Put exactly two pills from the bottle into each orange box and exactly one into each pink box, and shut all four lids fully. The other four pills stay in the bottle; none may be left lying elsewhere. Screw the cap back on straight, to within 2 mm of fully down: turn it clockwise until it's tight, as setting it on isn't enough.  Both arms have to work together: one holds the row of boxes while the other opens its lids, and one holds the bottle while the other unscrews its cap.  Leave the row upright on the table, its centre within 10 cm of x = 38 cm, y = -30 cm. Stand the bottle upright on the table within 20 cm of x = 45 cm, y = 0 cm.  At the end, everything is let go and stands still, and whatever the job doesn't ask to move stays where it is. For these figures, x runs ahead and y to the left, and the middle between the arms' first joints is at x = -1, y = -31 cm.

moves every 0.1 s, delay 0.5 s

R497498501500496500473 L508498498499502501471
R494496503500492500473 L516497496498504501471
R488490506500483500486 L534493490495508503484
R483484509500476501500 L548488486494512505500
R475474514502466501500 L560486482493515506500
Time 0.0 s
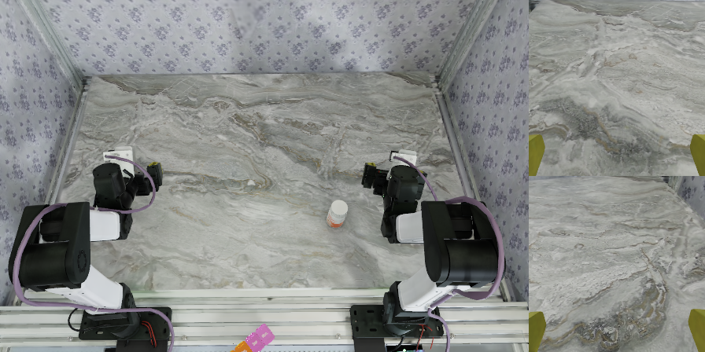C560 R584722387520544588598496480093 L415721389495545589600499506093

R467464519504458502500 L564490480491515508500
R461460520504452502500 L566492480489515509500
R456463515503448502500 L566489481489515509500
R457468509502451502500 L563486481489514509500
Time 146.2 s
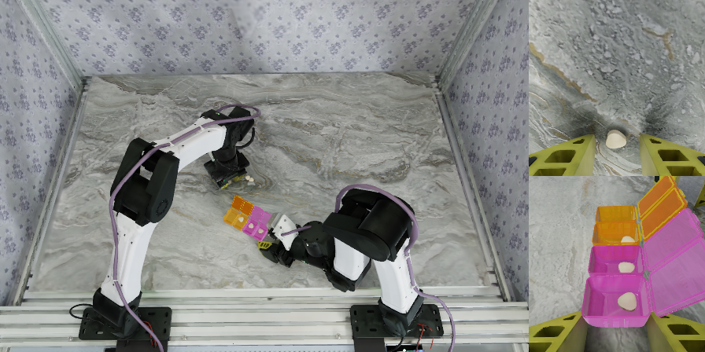C560 R499736345421541545549499587038 L477737383501600499583500555027

L499502501
L499502501
L499503501
L499503501
L499503501
L499503501
L499503501
L499503501
L499502501
L499502501
L499502501
L499502500
L499502500
L499502501
L499502501
L499502500
L499501501
L499500500
L499500501500499500479
L499500500500499500479
L498500499499500501490
L499500498499500501495
L499500498499500501495
L499500498
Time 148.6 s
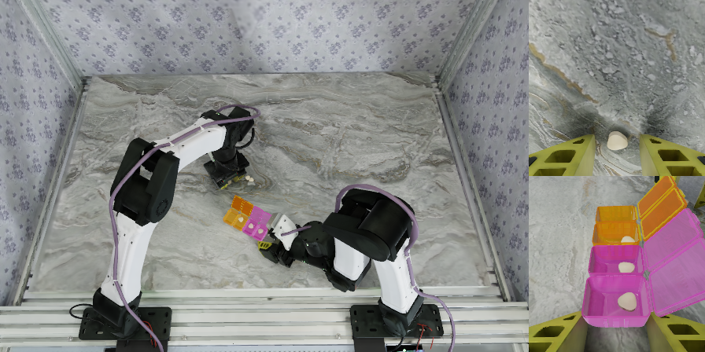C560 R499736345421541545549499587038 L476738384501600499583500555021

L499493497
L499485497
L500465489500498500490
L501444482501496499490
L506430468504493496490
L511417458509490494490
L517428446510491493490
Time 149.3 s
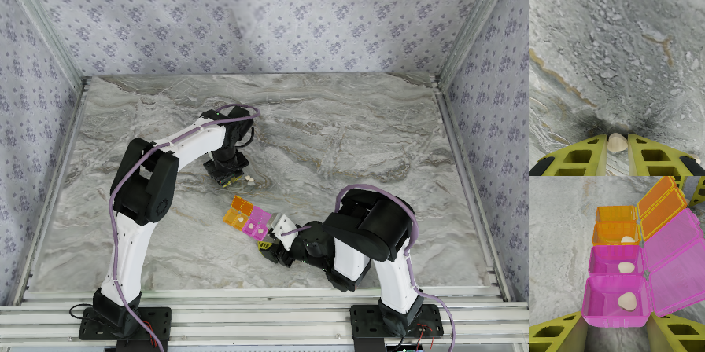C560 R499736345421541545549499587038 L476738384501600500583499556011

L520449438507492493490
L522479438503493495490
L523495444503494496490
L525504459505495495490
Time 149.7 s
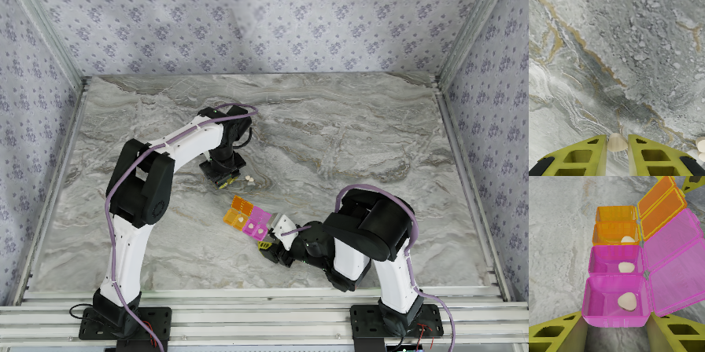C560 R499736345421541545549499587038 L474731379498600498580502559011

L525505470506496493490
L522506486507496491490
L519507495507497491490
L518501501507498491490
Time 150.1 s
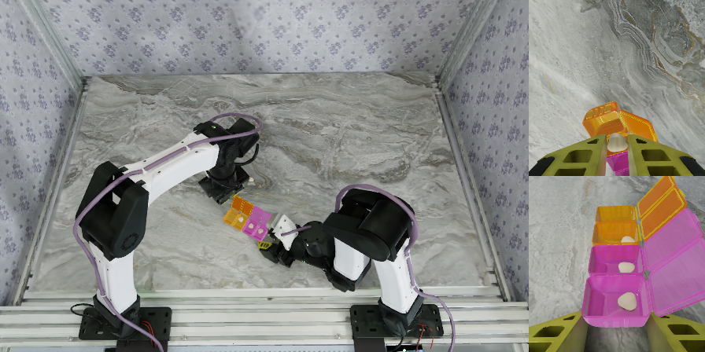C560 R499736345421541545549499587038 L478721360499600502578500563011

L517497503507499492490
L516493502506500493490
L515493501505500493490
L515493501505500493490
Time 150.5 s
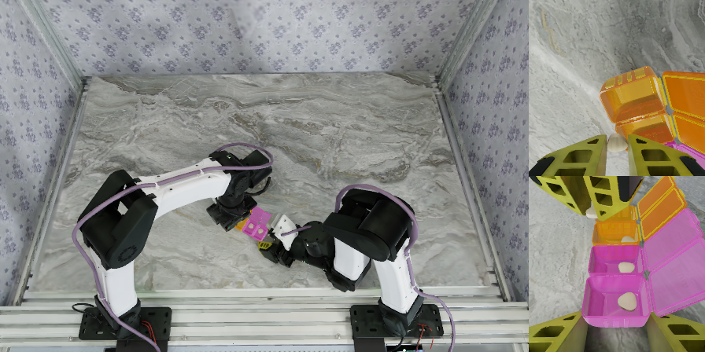C560 R499736345421541545549499587038 L481730349497600500576502565011

L515493501504500493490
L515493501504500493490
L515493501504500493490
L515493501504500493490
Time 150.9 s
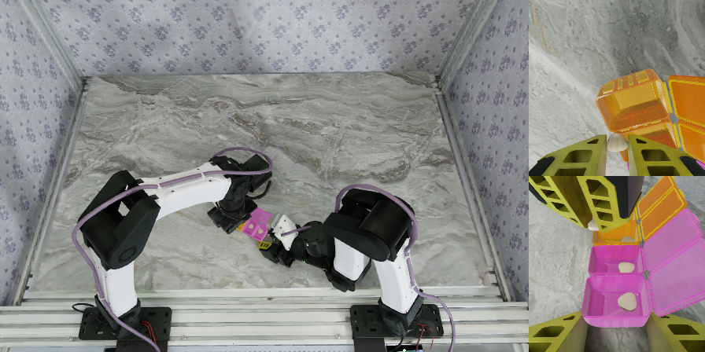C560 R499736345421541545549499587038 L481732349497600502575501566011

L515493501504501493490
L515493501504501493490
L515493501504501493490
L514493501504501493490
L514493501504501493490
L514493501504501493490
L514493501504501493490
L513493500503501494490
L513493500503501494490
L513493500503501494490
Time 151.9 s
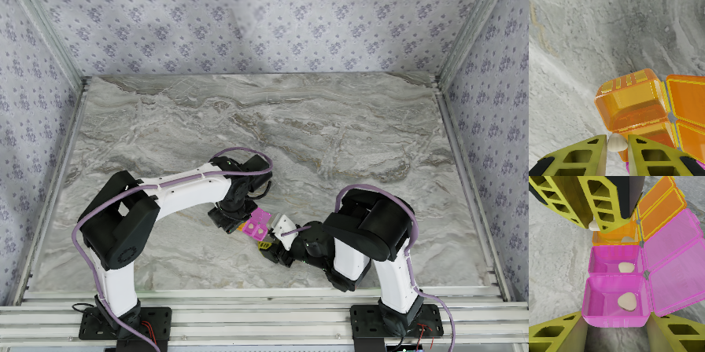C560 R499736345421541545549499587038 L482732350497600503575500566011

L513493500503501494490
L512493501502501494490
L510494501501500495490
L502494499
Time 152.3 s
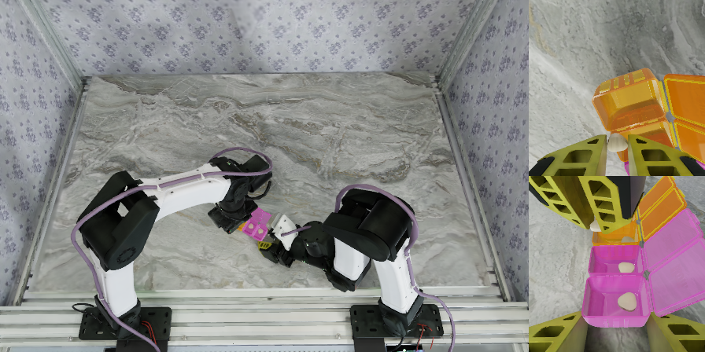C560 R499736345421541545549499587038 L482732350498600503575499566011

L495495496
L494495496
L493496496
L494497497
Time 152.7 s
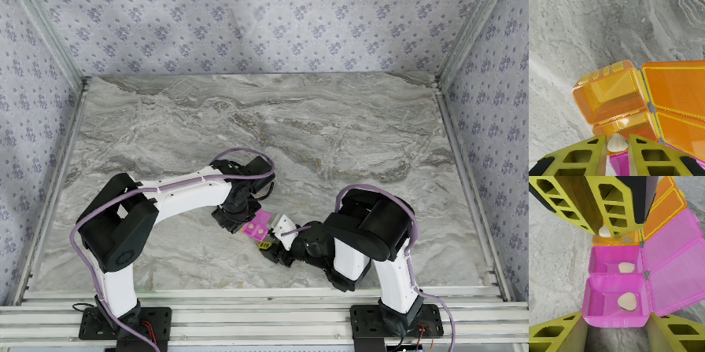C560 R499736345421541545549499587038 L486732351503600508575492565011

L495498497
L497498499
L499498500
L501498502
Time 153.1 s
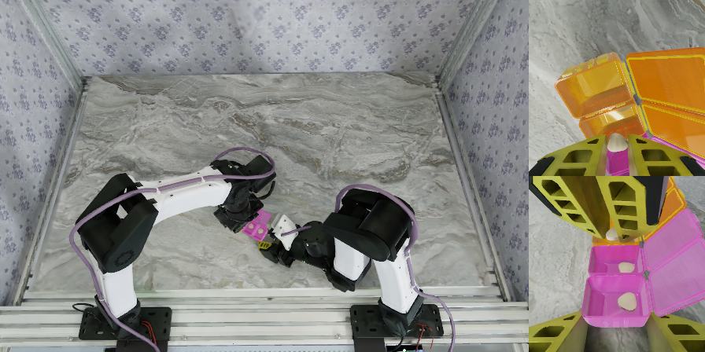C560 R499736345421541545549499587038 L487731351505600508575491565011

L502498503
L502498503
L501499502
hold
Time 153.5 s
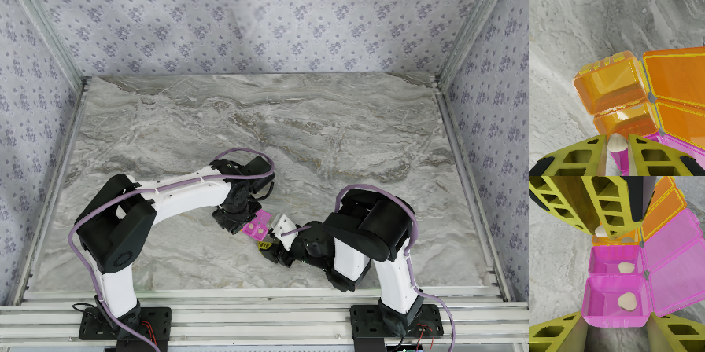C560 R499736345421541545549499587038 L485731349503600506575494566011

hold
L501501504
L501501506
L501501506501500499514
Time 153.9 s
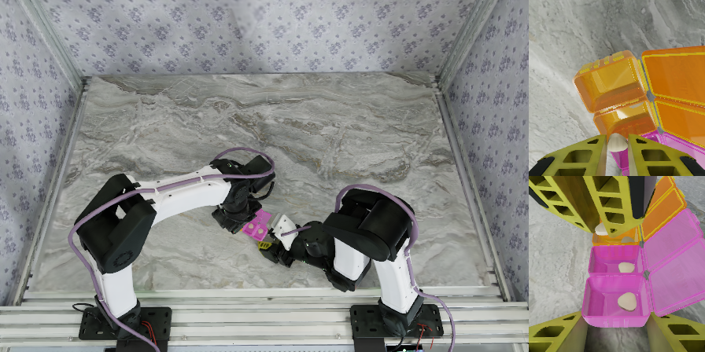C560 R499736345421541545549499587038 L486730350503600506575494566011

L499503504501500500511
L499504502500501500509
L499504502
L499504501
L499504502
L499497502
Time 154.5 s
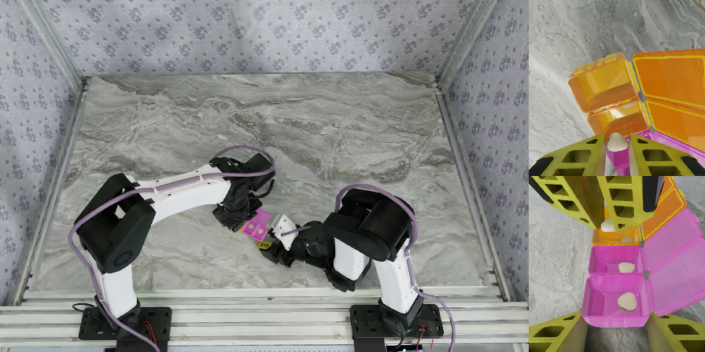C560 R499736345421541545549499587038 L486729351504600507575492566017

L498491502
L493480512
L489469520
L483468536
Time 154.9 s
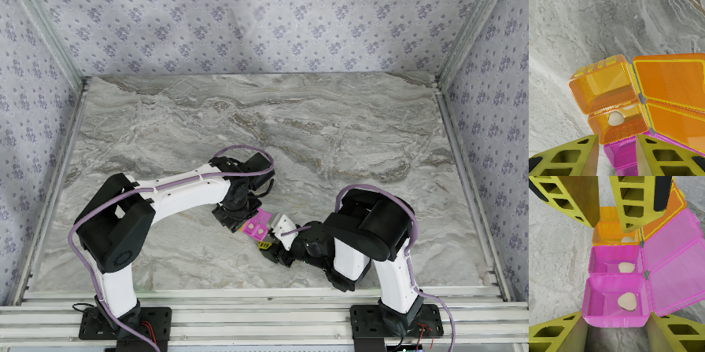C560 R499736345421541545549499587038 L486729351504600507574492566022

L478473544498502502500
L485491547495500504500
L495512547491498506500
L509536540487495507500
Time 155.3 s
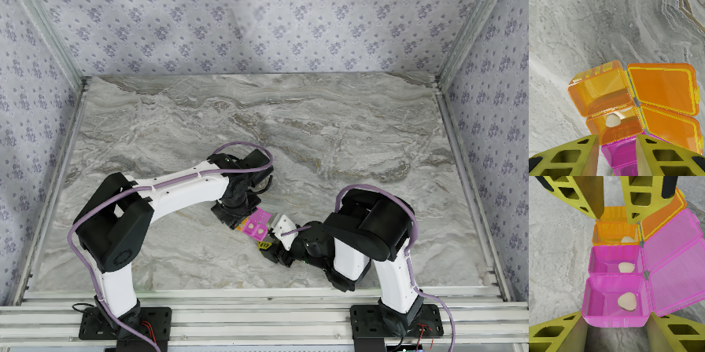C560 R499736345421541545549499587038 L485727354505600508574491567022

L518545535486492507500
L517544525488491506500
L514541517489491505500
L503533503491493505500
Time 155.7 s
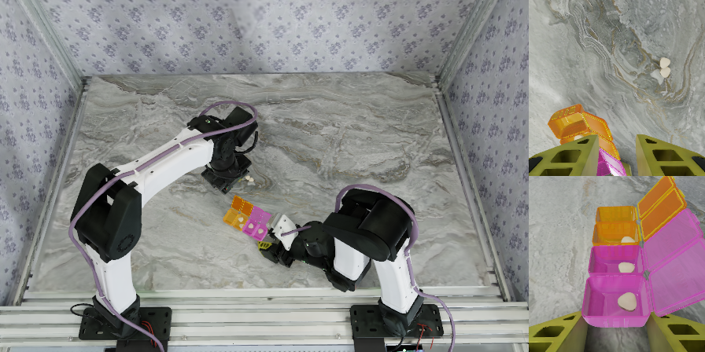C560 R499736345421541545549499587038 L481715373508599513571485569022

L499527496492495504500
L495521491493496504500
L495518492494497503500
L496518493494497503500
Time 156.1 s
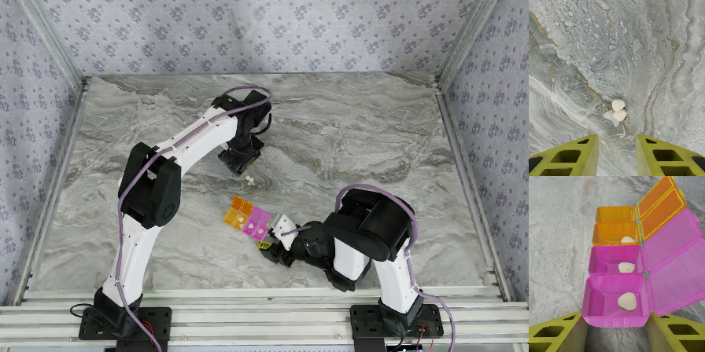C560 R499736345421541545549499587038 L488725388504600507567492574022

L495518493494498503500
L495518493494498504500
L495518493494498504500
L496516493495498503500
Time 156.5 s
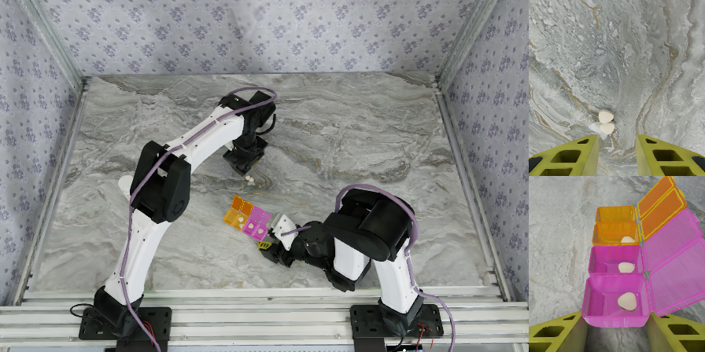C560 R499736345421541545549499587038 L490729390503600505564495576022

L498509495497499502500
L499502498
L499500498
hold
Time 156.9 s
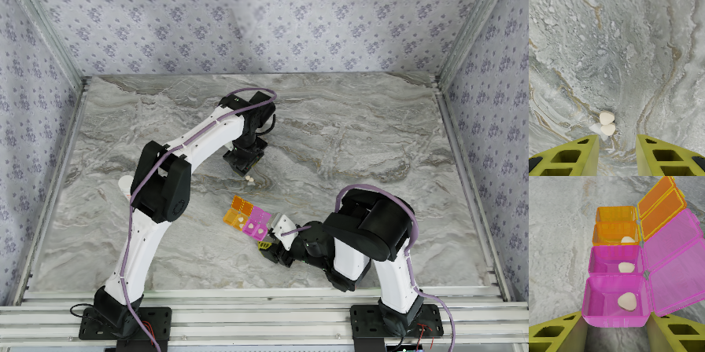C560 R499736345421541545549499587038 L489730389502600503564496577022

hold
hold
L501504499500500500505
L502508498499500500505
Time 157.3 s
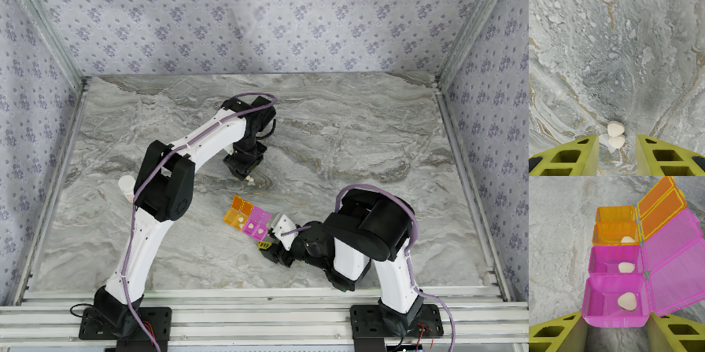C560 R499736345421541545549499587038 L488733388500600500563500578022

L502510497
L502511498
L502511498
L502511499
L502511499
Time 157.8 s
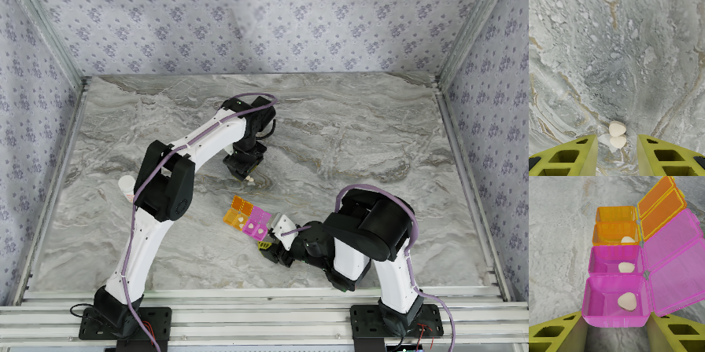C560 R499736345421541545549499587038 L488733388500600500563500578024

L503511500
L503512500
L504512501
L504510501
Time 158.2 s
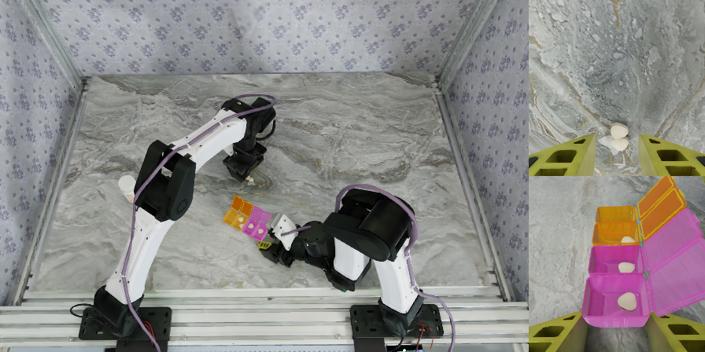C560 R499736345421541545549499587038 L488734388499600499562501578026

L504508502
L504507502
L504507501
L504507501
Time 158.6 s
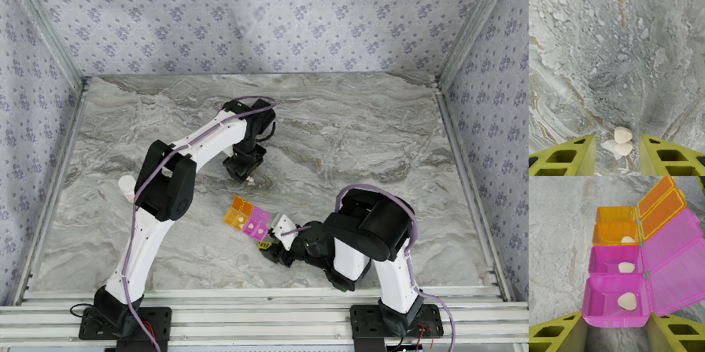C560 R499736345421541545549499587038 L488735387499600498562502578026

L503506501
L503504501
L502502500
hold
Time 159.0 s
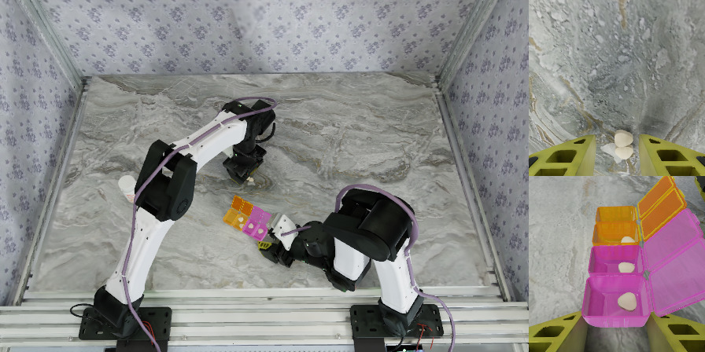C560 R499736345421541545549499587038 L488736387499600498562502578026

hold
hold
L500500500501500500480
L500500500501500500480
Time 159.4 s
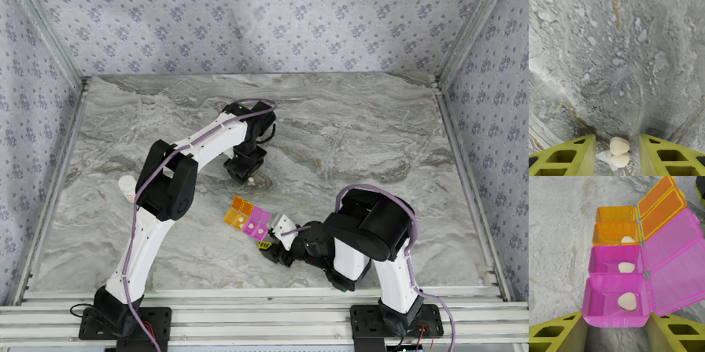C560 R499736345421541545549499587038 L488738388500600499562501578026

L498500497499500501491
L497500496
L497500496
L497500496
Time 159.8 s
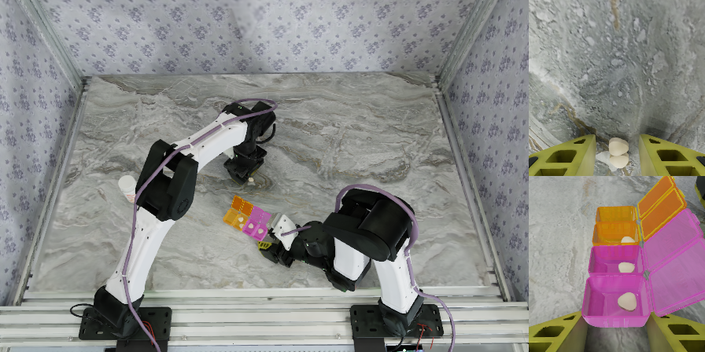C560 R499736345421541545549499587038 L489738388500600499562500578021

L497493495
L497485495
L492467488500504501490
L488448482501508501490
L479433470503516500490
L474422464507523497490
L474432456508527496490
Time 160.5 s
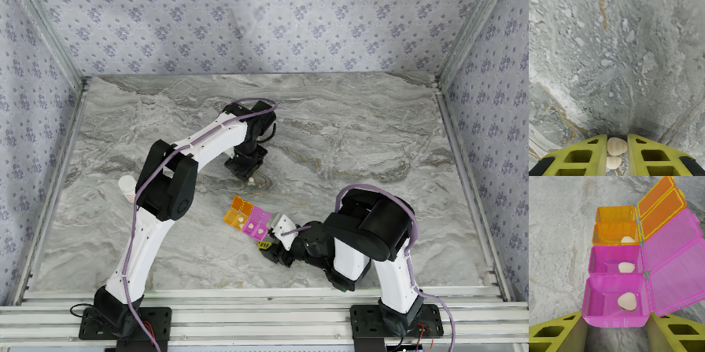C560 R499736345421541545549499587038 L489738389501600500562499578011

L477448454509527496490
L489475456508522497490
L500494460508518497490
L510506473509512496490
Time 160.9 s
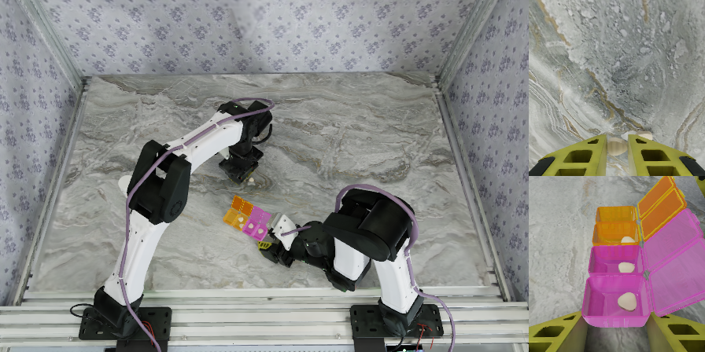C560 R499736345421541545549499587038 L485730382499600498567502574011

L513511484509507495490
L513513500510504494490
L513514509511502494490
L513506514510500494490
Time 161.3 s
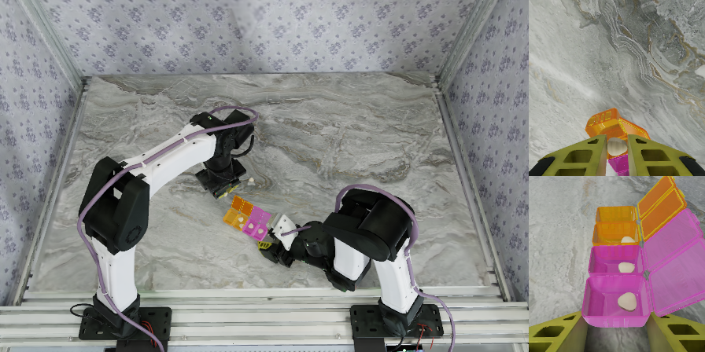C560 R499736345421541545549499587038 L476720364500600499581501559011

L513501515510500495490
L511495515508500496490
L510495514508501496490
L510495513508501496490
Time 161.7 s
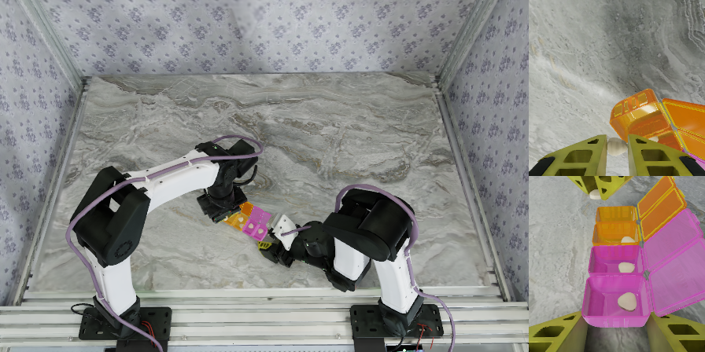C560 R499736345421541545549499587038 L476729353499600498586502551011

L510495513508501496490
L510495513508501496490
L510495513508501496490
L510494513507501496490
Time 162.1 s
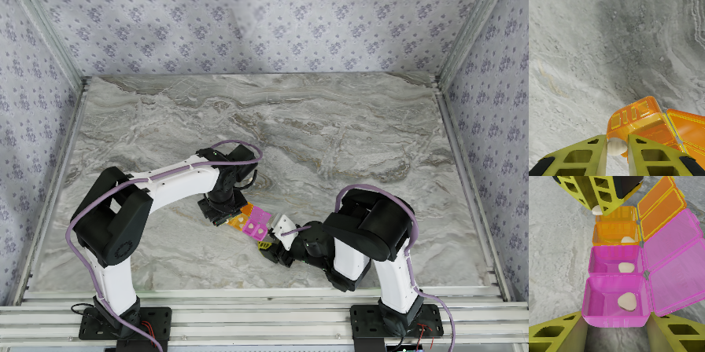C560 R499736345421541545549499587038 L476732353500600499585500552011

L510494513507501496490
L510494513507501496490
L510494513507501496490
L510494513507501497490
L508495511506501497490
L501495504
L496496500
L495496499
L496496498
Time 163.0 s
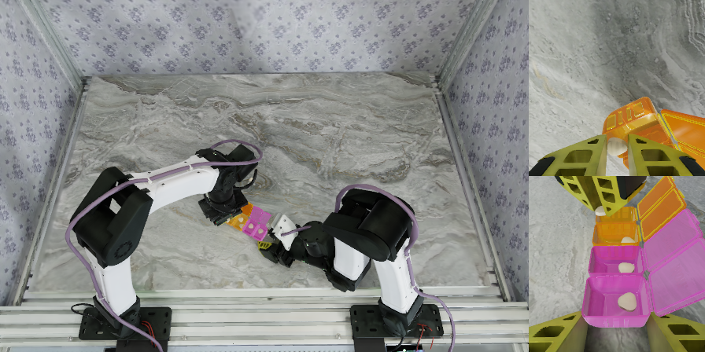C560 R499736345421541545549499587038 L478732355503600502586496552011

L496496498
L497496498
L497496498
L499496499
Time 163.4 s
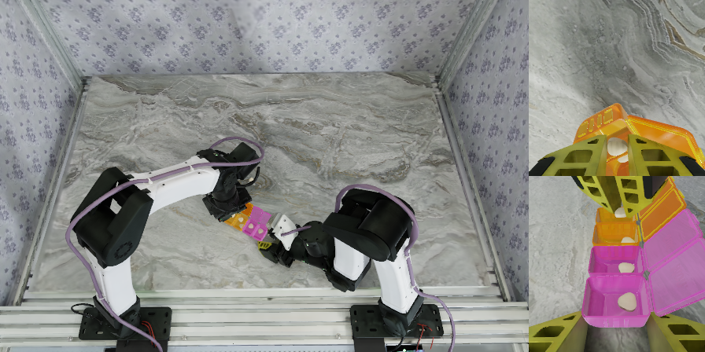C560 R499736345421541545549499587038 L480731357506600507586492551011

L500496501
L501496502
L502497502
L502497502
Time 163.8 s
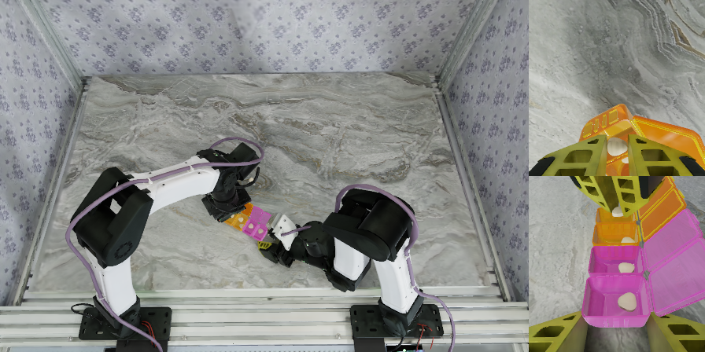C560 R499736345421541545549499587038 L479732357504600506586493551011

L502498501
L501499501
hold
hold
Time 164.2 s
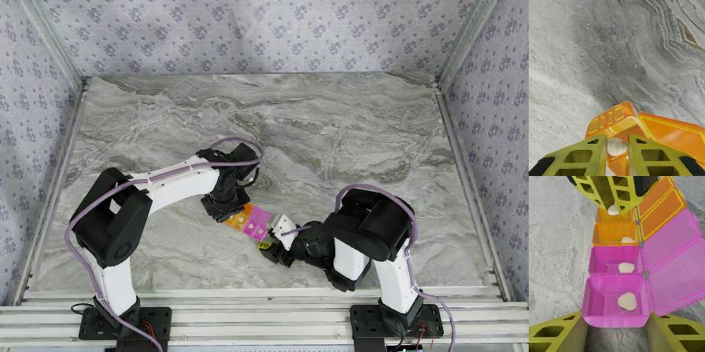C560 R499736345421541545549499587038 L479731356504600505586494551011

hold
L500501500500500500514
L500501500500500500511
L500500500500500500509
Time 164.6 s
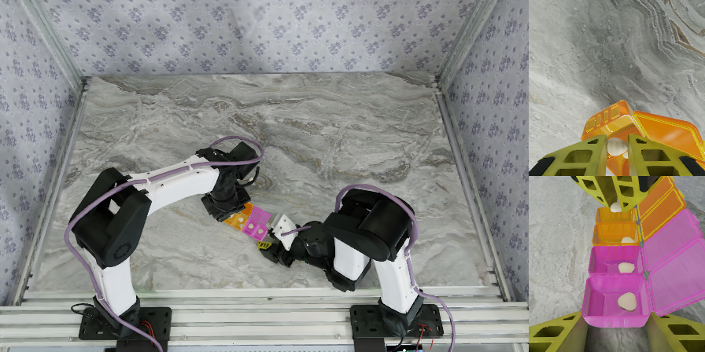C560 R499736345421541545549499587038 L479730357504600506586493551011

hold
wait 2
L500493499
L499487498
L498477505
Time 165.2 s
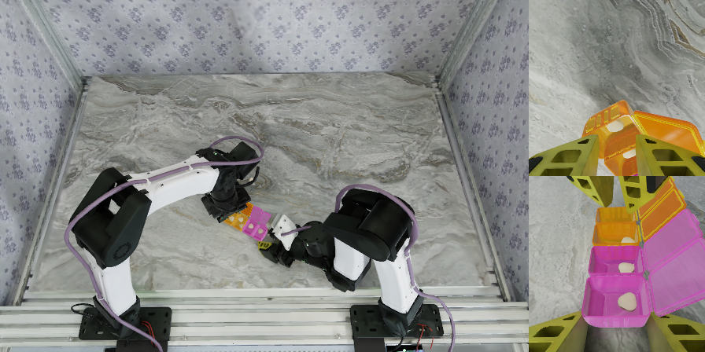C560 R499736345421541545549499587038 L479730357504600506586493551021

L496471512
L497473526499498501500
L495480536497496502500
L502500543494493504500
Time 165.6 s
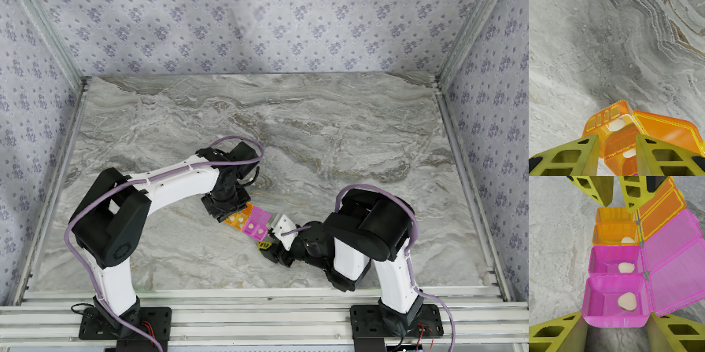C560 R499736345421541545549499587038 L479730357504600506586493551021

L510524542490490506500
L518543534487488507500
L523549529486484507500
L519546520488484506500
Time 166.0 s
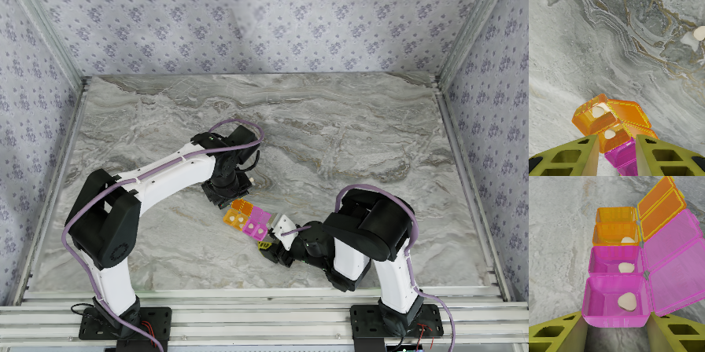C560 R499736345421541545549499587038 L481718364508599511585488551021

L514544512489485505500
L504537499490489505500
L500532495492492504500
L497526492493495503500
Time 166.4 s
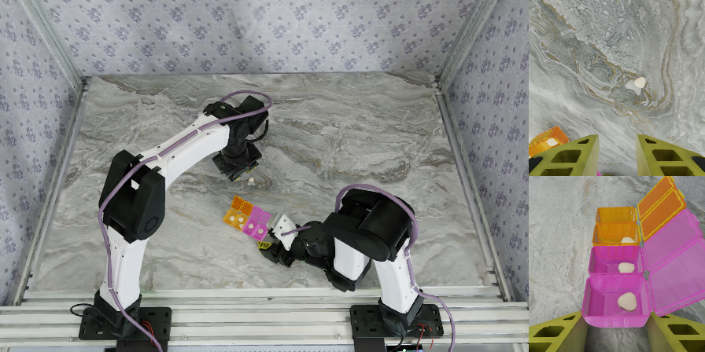C560 R499736345421541545549499587038 L487719380505599509581490557021

L498523493494496503500
L497523493494496503500
L497524493493497503500
L497524493493497503500
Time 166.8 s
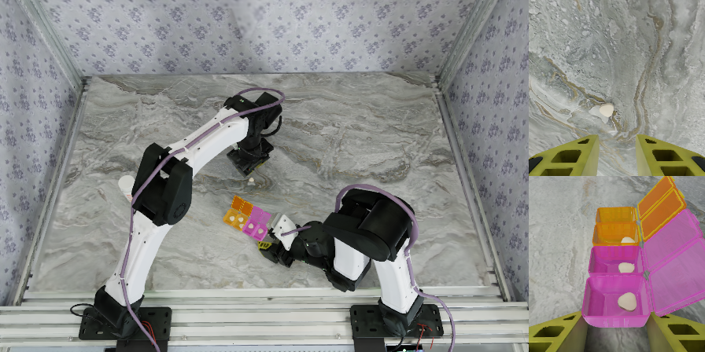C560 R499736345421541545549499587038 L492727387502600505575495566021

L498523493494497503500
L498520493494497502500
L499512495496498501500
L500505496
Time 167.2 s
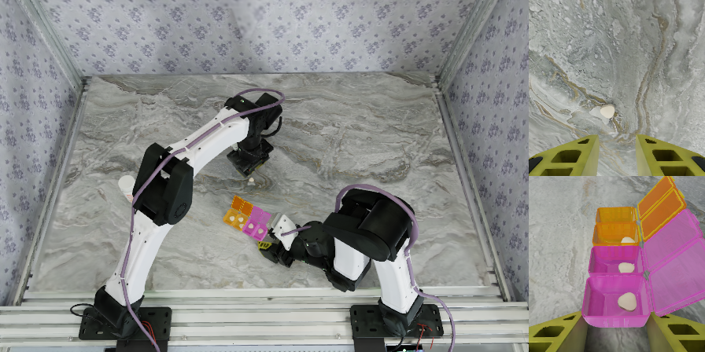C560 R499736345421541545549499587038 L492727387502600505574495567021

L500502497
L500502498
L500502498
L500502498
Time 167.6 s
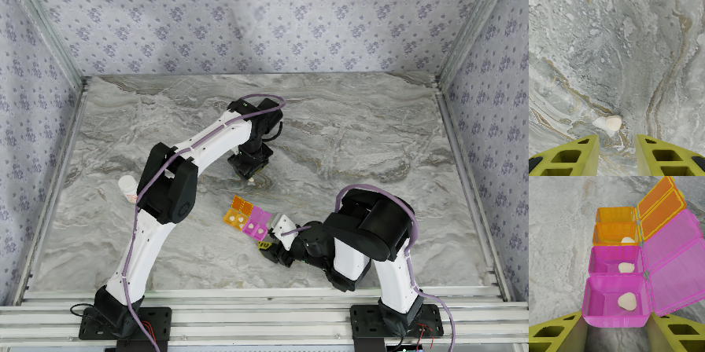C560 R499736345421541545549499587038 L492732386499600501572500569021

hold
hold
hold
hold
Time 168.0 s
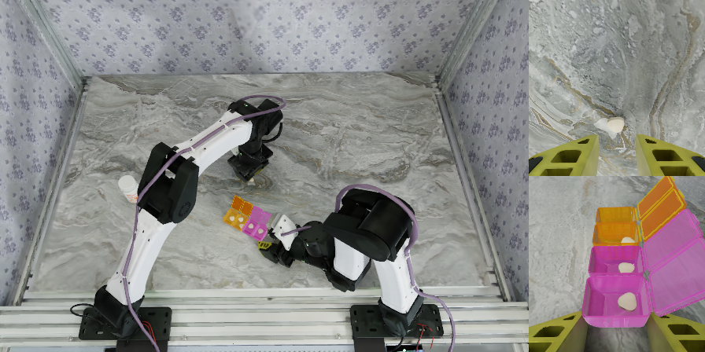C560 R499736345421541545549499587038 L492733386499600500572501570021

hold
L500505499500500500506
L500510498500500500506
L501510499
L503507503
L506503506503500498500
L506502507503500497500
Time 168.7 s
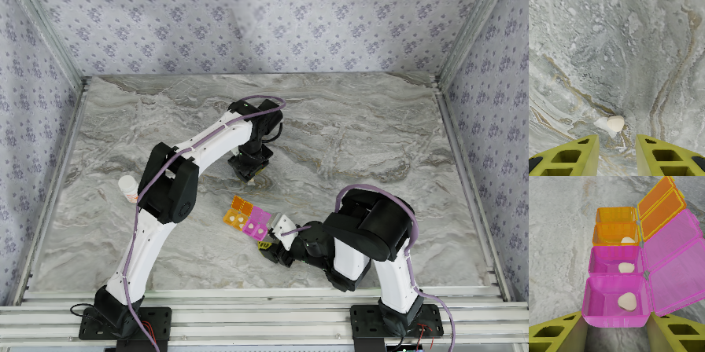C560 R499736345421541545549499587038 L492733386500600499572501570022

L506503506503500498500
L505504506503500498500
L504505506503500498500
L504506505503500498500
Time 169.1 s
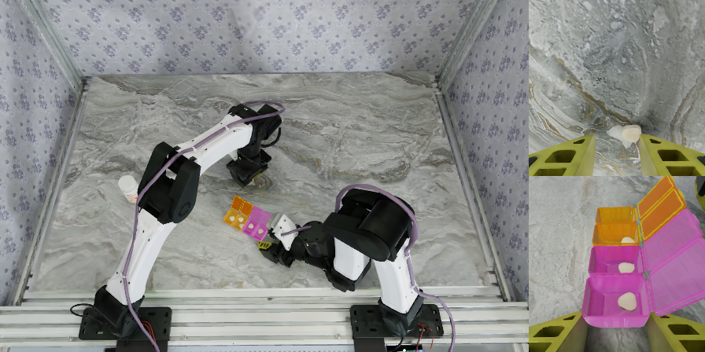C560 R499736345421541545549499587038 L490736384498600496572504569026

L505504506503500498500
L504502505503500498500
L505500506503500498500
L505500506503500498500
